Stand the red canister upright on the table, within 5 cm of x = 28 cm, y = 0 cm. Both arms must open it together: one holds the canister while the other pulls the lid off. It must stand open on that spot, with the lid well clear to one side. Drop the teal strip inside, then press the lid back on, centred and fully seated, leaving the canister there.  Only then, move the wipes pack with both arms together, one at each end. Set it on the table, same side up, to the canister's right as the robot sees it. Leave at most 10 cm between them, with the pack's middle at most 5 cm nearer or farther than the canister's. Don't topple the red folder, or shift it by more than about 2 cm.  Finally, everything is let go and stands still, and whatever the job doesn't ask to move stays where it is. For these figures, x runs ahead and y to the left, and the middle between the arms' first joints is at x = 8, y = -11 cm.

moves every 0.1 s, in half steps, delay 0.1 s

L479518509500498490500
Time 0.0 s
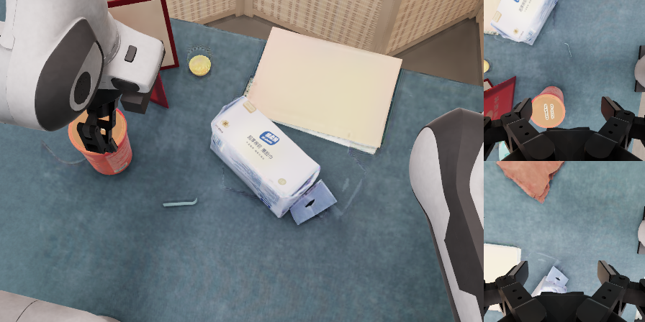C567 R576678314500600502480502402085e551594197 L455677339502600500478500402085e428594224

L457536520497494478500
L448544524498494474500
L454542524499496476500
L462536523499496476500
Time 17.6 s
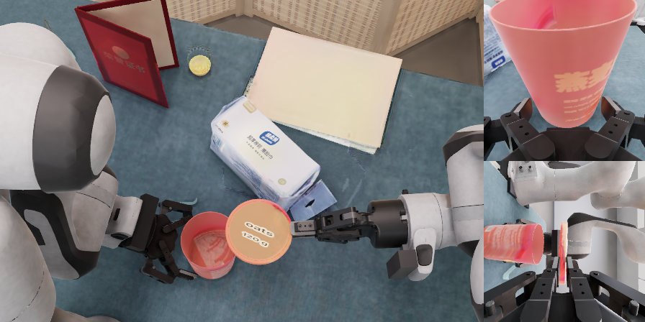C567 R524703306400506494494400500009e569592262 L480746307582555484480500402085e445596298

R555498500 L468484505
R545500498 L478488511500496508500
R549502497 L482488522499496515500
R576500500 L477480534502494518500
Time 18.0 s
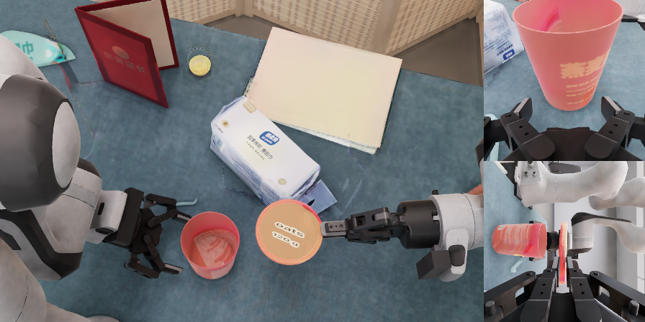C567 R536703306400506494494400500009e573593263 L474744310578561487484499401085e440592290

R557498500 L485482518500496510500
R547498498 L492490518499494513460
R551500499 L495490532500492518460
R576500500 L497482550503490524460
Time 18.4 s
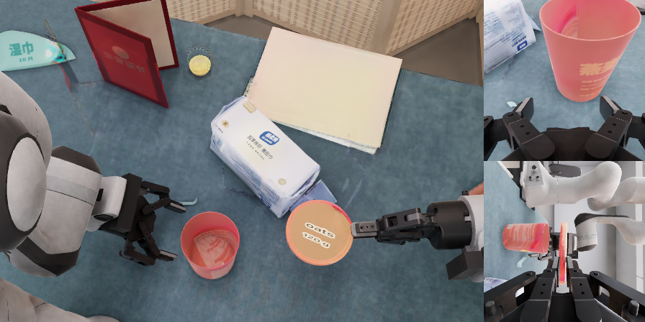C567 R548703305400506494494400500009e577595265 L472741316572569491489498401073e437588280

R555500500 L500486529501494514460
R514500499 L496492528500494518468
R490500500 L494488538501492522477
R494500501 L499480549503492524485
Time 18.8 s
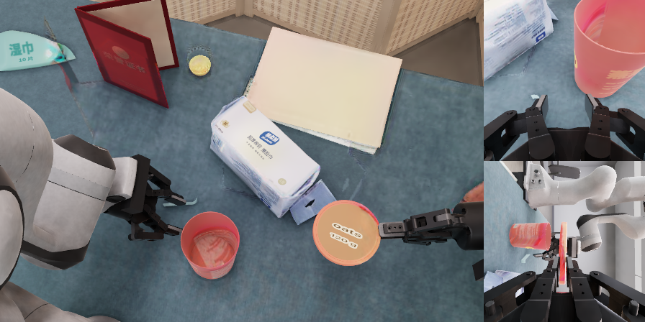C567 R554703305400505494495400500009e580597267 L471738324561579497496499400038e435587273

L503488522500496510494
L493498516498496509500
L494496520500494510500
L497492525501496512500
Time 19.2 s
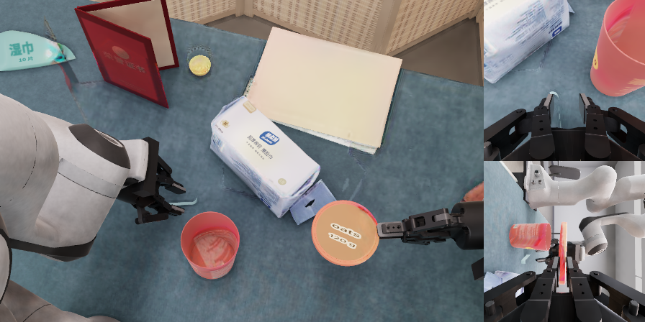C567 R555703305400505494495400500009e580596267 L470736330555584500500499400032e435586269

L501494516500498510500
L499496513500498508500
L497496515502496508500
L499494513499498506500
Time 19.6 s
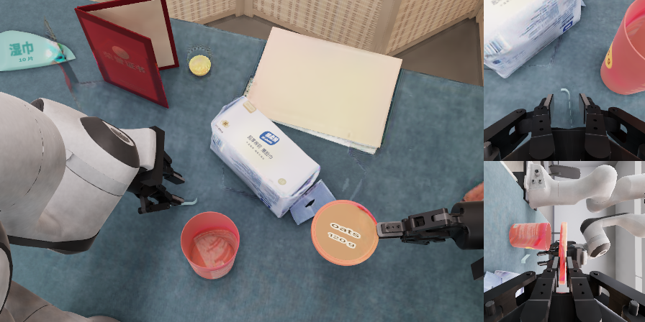C567 R555703305400505495495400500009e580596267 L470735333550587501503500400032e435586268

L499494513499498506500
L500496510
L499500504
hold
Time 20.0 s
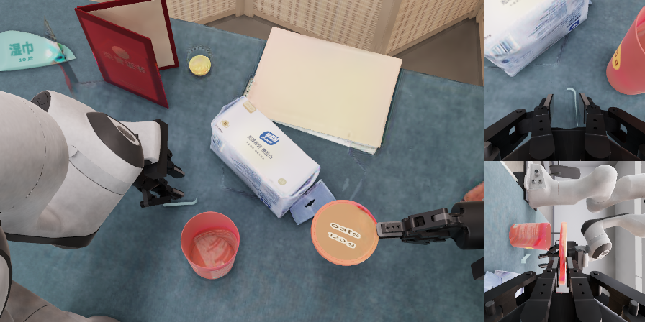C567 R555703305400505495495400500009e580596267 L470734335548588502504500400032e436586268

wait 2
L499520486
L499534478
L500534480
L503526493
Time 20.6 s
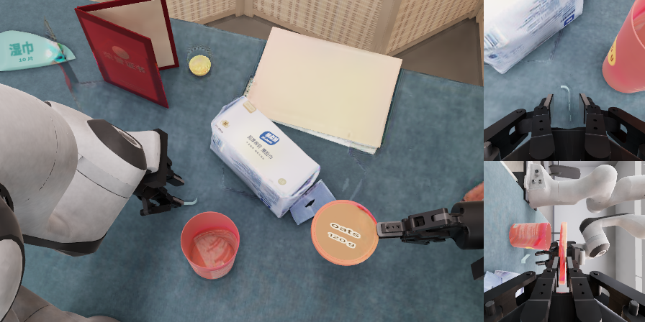C567 R555703305400505495495400500009e580596267 L470739331547588501503499400032e438586272

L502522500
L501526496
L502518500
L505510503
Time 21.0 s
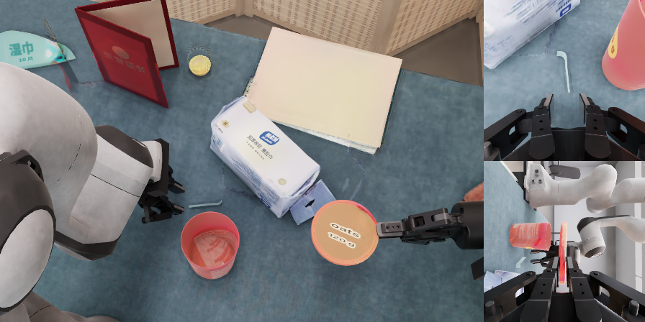C567 R555703305400505495495400500009e580596267 L470743331547588501504500400032e442588277

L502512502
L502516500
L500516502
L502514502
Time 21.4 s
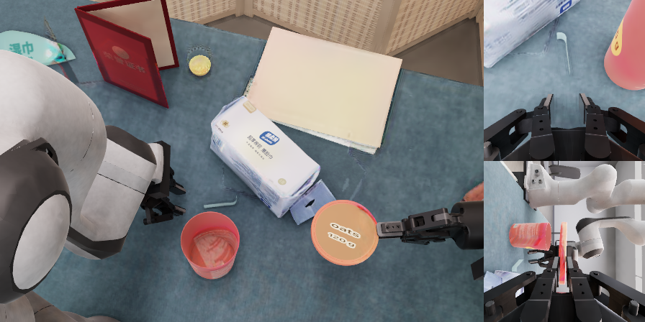C567 R555703305400505495495400500009e580596267 L470746331547588501504500400032e444589281

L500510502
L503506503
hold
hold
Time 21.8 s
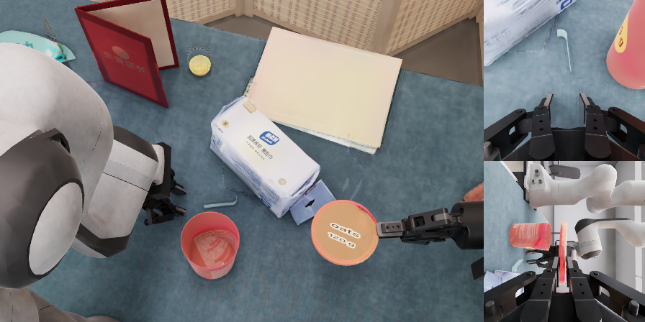C567 R555703305400505495495400500009e580596267 L470747331547588502504500400032e445589283

hold
L518492498492508492500
L536484498481514480500
L543480501474518475500
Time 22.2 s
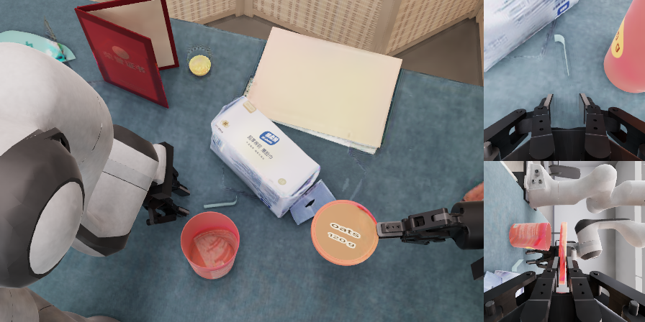C567 R555703305400505495495400500009e580596267 L475745330553584494498494400032e445590284

L534486505476516475500
L521494502485510487500
L519502504495504495500
L521504502498502498500
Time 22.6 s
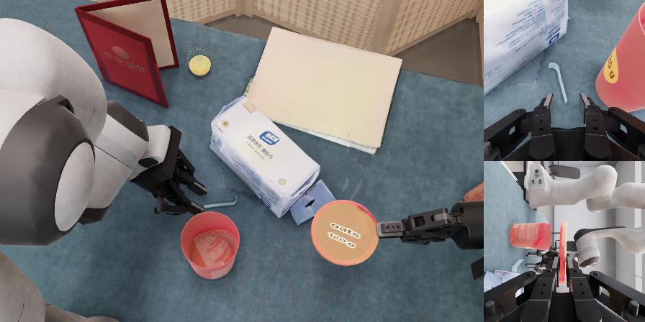C567 R555703305400505495495400500009e580596267 L480744331561577481489484402032e446592289

L528504498
L515506503
L509504504
L511506502
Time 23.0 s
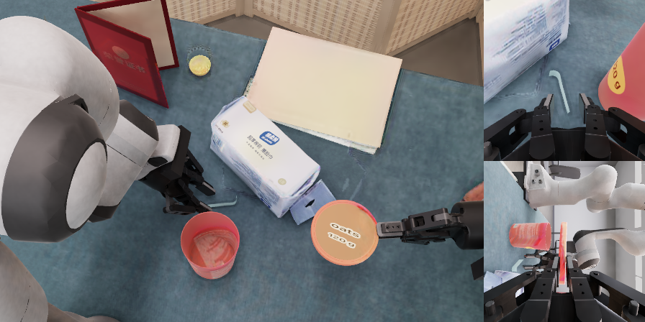C567 R555703305400505495495400500009e580596267 L484744331562575479488483402032e448593291

L515508501
L515510501
L513506503
L509506504
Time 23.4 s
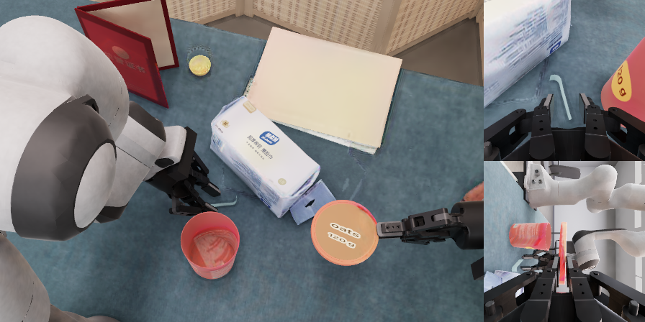C567 R555703305400505495495400500009e580596267 L487746331562575479488483402032e449593292

L505504503
hold
hold
hold
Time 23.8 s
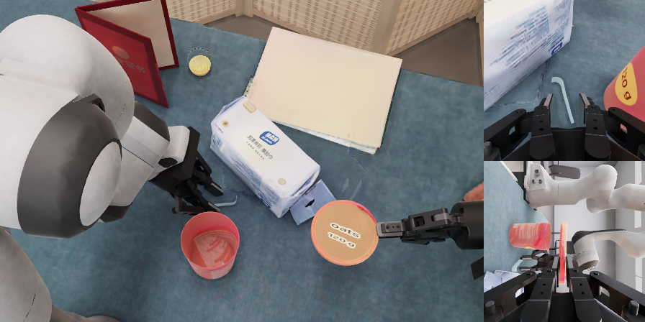C567 R555703305400505495495400500009e580596267 L488746331562576479488483402032e450594292

L500500500500500500468
L500500500500500500468
L500500500500500500471
L500500500500500500480
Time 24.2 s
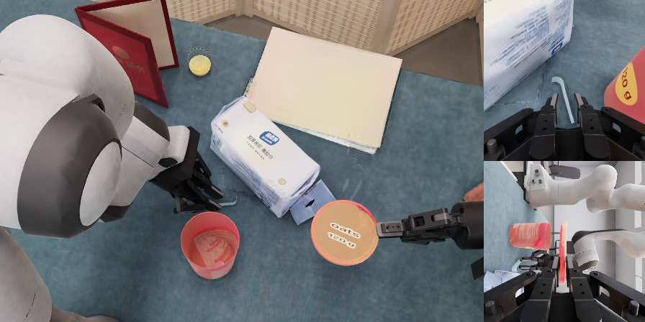C567 R555703305400505495495400500009e580596267 L488746331562576479488483402011e450594292

L500500500500500500489
hold
hold
hold
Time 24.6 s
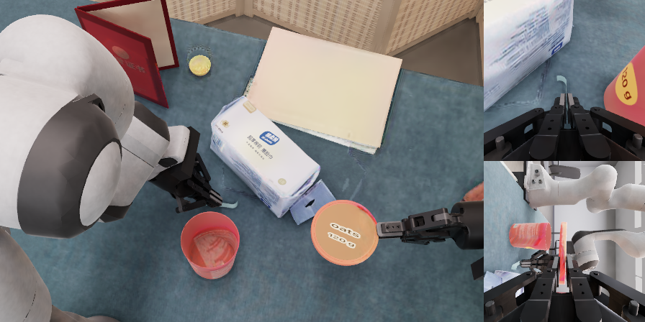C567 R555703305400505495495400500009e580596267 L488746331562576479488483402002e448592289

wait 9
L500458500502504502498
L500416498503508503498
L497384495508518507498
L493390487512526510498
L493406485511528512498
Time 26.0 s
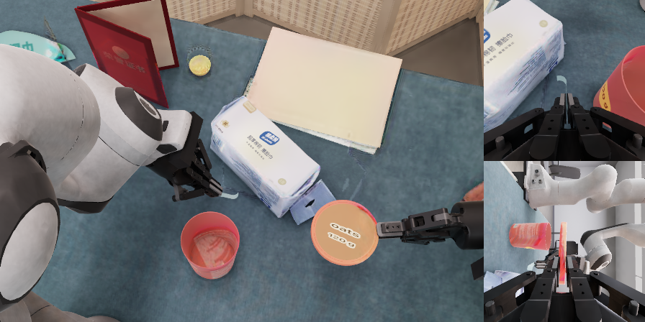C567 R555703305400505495495400500009e580596267 L488727331557579477477489403002e439587272

L495406487511528512498
L493418479511530512498
L492430473513530513498
L492456457513528513498
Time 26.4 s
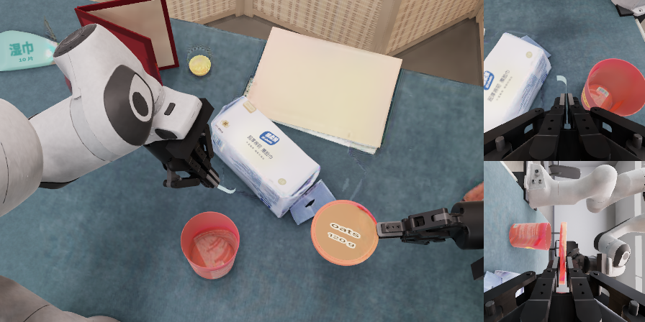C567 R555703305400505495495400500009e580596267 L487710327545585474456495410002e429586253

L492468444513528512498
L490488437510526510498
L492496446510522510498
L495502458510516508498
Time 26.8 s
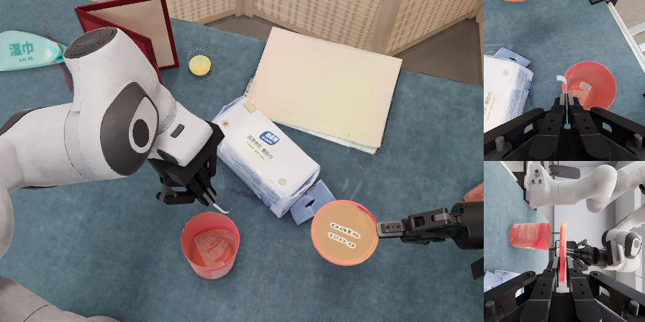C567 R555703305400505495495400500009e580596267 L487706316534590474440499420002e423589239

L495506466506510507498
L494508475503506503498
L495510479503504503498
L499506484
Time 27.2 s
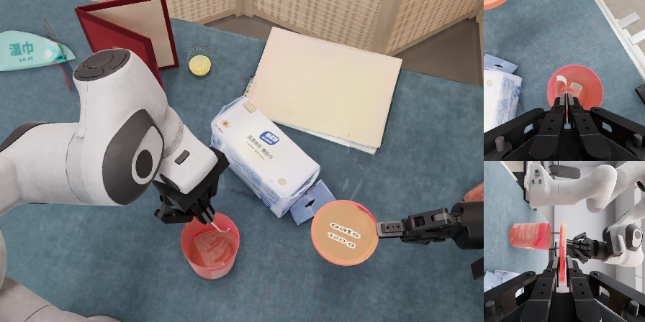C567 R555703305400505495495400500009e580596267 L486707311530592474435500424002e420591233

L497504484502502502498
L497504484502504502498
L497506486e504506483
L497506484503502503498e506508480
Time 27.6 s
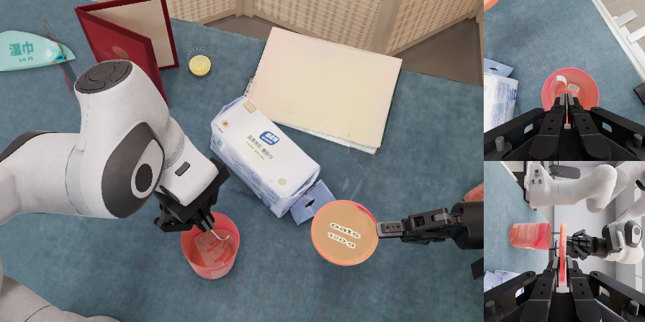C567 R555703305400505495495400500009e580596267 L486708308529592475434500425002e419593231

L498504490
L499500496
hold
hold
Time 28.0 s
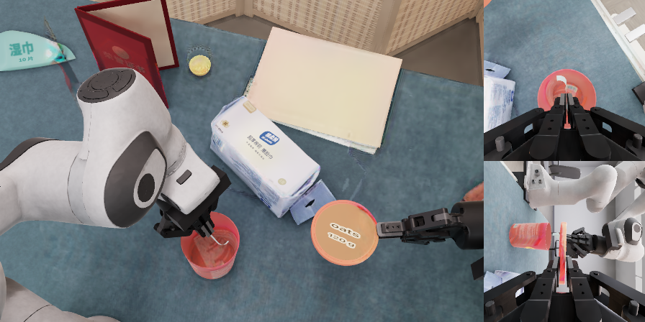C567 R555703305400505495495400500009e580596267 L486708307528593476433500425002e420593230

hold
L500520498
L500536498
L500546500
L502526502
L502516502
